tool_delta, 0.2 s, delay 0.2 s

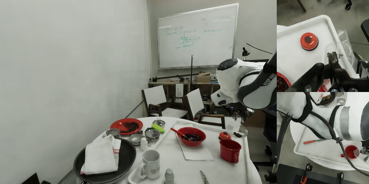R 487 332 617, 44 85 29, 57 -1 -82, 26. Camera 534, -2 25 97, 100 7 0

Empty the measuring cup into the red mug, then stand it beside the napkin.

R474498472501551501475
